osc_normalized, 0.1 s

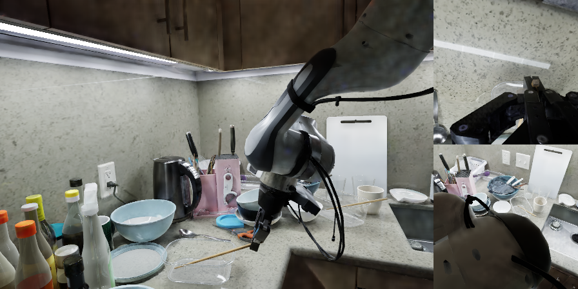R 635 14 84, 23 23 -94, -69 73 1, 5. Camera 171 472 448, 79 -60 -15, -61 -79 -5

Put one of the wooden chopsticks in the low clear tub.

[0.000, 0.000, 0.000, 0.002, -0.003, 0.005, 1.00]
